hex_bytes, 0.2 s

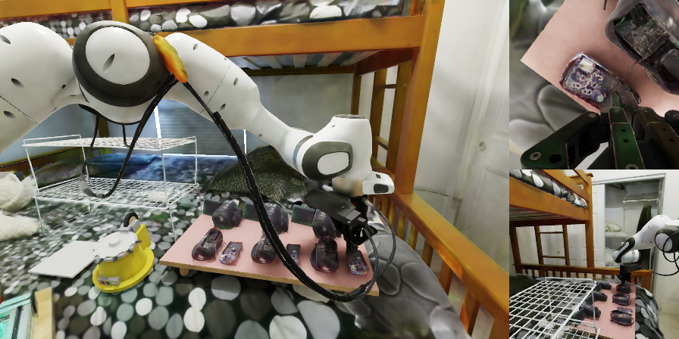R 248 396 570, 13 99 4, -47 2 88, 8. Camera 509, -1 30 95, 100 2 0

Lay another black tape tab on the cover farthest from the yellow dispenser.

8027FE7F8800800800FFF
